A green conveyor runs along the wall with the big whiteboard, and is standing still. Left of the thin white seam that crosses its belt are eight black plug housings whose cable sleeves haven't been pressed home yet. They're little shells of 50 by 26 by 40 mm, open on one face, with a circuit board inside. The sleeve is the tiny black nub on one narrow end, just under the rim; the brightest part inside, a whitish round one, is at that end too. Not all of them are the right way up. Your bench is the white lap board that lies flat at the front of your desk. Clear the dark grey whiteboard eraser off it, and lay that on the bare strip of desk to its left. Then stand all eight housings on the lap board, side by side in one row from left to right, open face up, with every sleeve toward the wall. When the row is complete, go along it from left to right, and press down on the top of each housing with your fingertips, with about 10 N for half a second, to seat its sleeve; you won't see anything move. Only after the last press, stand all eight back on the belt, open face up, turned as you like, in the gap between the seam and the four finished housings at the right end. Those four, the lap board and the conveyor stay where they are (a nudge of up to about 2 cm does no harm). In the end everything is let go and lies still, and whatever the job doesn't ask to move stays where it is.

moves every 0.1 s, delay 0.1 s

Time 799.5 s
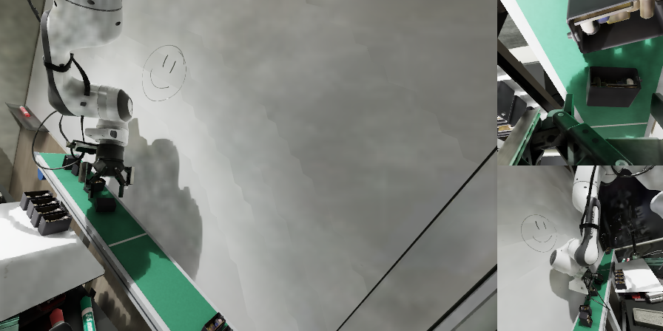C513 R432609393543581460568501573077e402472333

R501496499
R500498499
hold
hold
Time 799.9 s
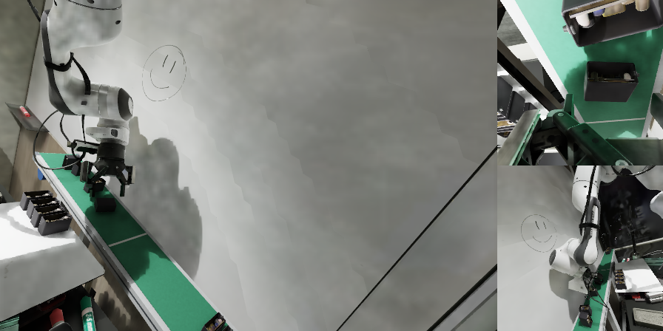C513 R432608394543581460568500574077e402472333

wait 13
R500507500
R500515500501499500500
R500520500
R501524502
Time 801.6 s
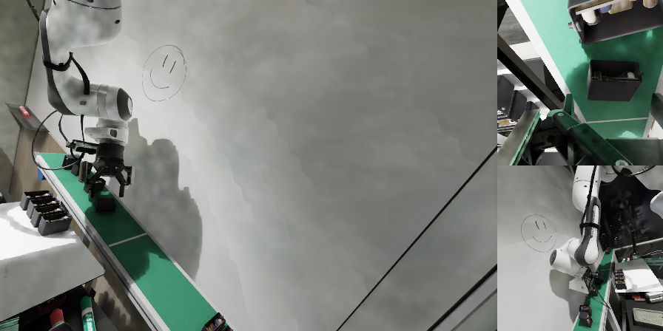C513 R432609392543581460568501574077e402472333

R501521504501499500489
R502517505501499500489
R502513506501500500492
R502510507
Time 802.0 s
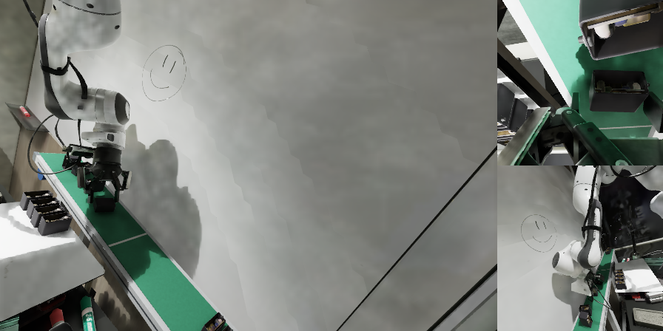C513 R432612391544580459567501574066e402473334

R502509508e496505506
R502509508e496505506
R501508507
R499506505
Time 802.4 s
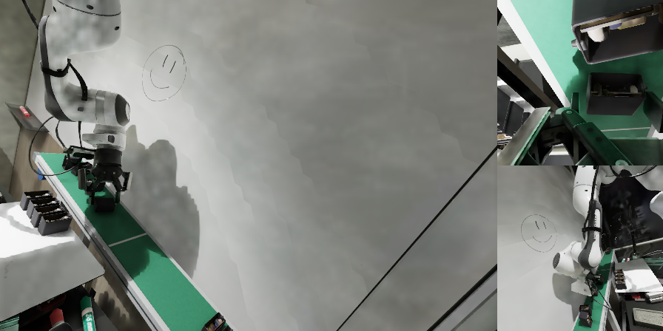C513 R433613392544581460567500575066e401473334

R498504504
R499501503
R499499501500500501460
R499498500500500501460
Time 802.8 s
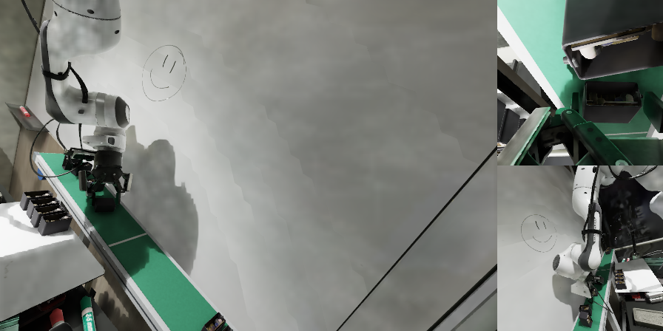C513 R433615393544581461567500575064e401475336

R498498498500500501460
R498498498500500501460
R498487497500500501460
R498476497500500501460
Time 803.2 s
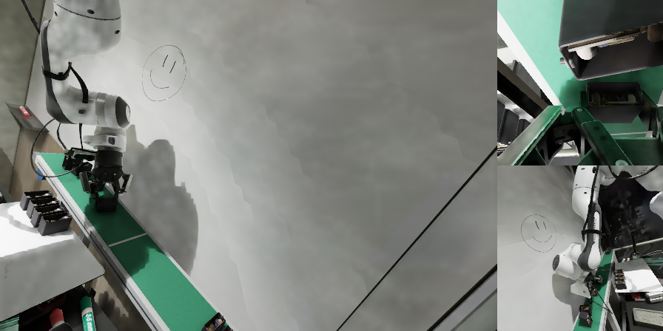C513 R433615394544581461567500574051e401474335

R498461494503499506490e495473469
R499448489505498511490e498462453
R500449476510497520490
R501456466515496527490
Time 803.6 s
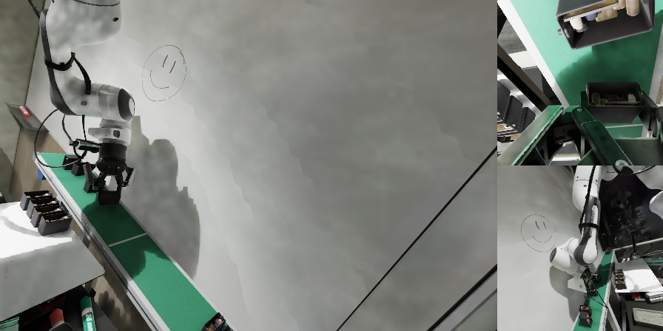C513 R432607395538585464567501574051e401470330

R504468453518495532490
R506478446520494533490
R506486442521494533490
R503491443522493532490
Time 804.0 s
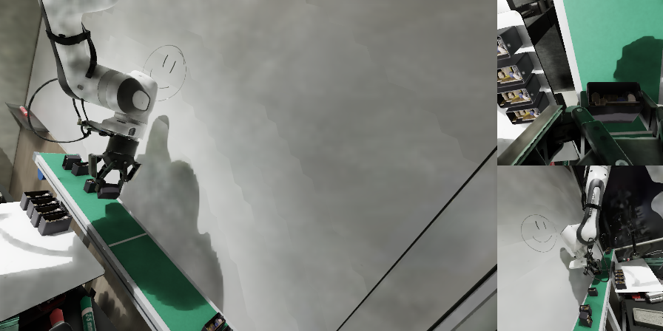C513 R433599387508598481564510576051e404459311

R502493445522493530490
R501494448523493529490
R501495450524494529490
R501495452524494529490
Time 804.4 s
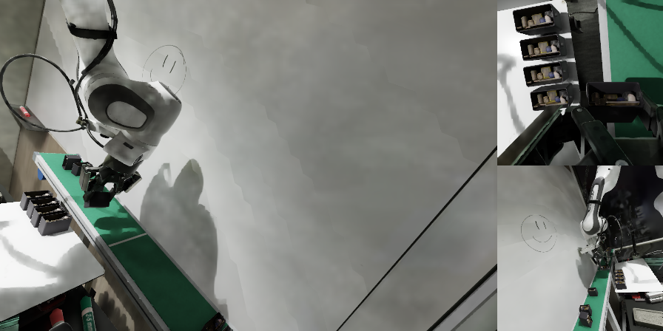C513 R435598373474597503557513581051e406454298

R499497453524494530490
R498498456525494530490
R497507462525495530490
R498517466524495530490
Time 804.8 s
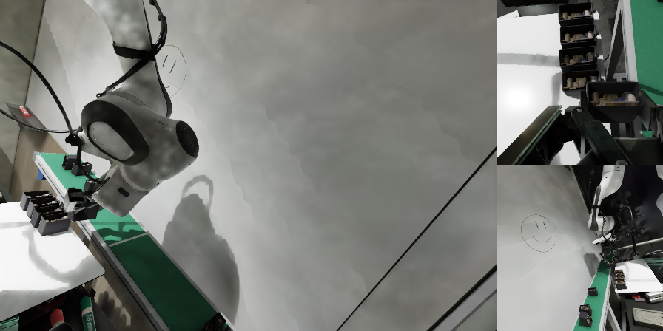C513 R436597359446581524551508586051e411454294

R497530478517496523490
R499540489511496516490
R496537498505496510490
R494528503502496507490
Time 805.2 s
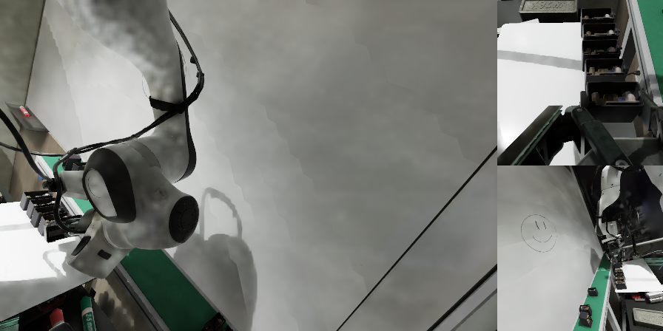C513 R437604351432563537549501587051e423460302

R492515505501497505490
R491504506501498504490
R489498506502498503490
R487497505501499503490
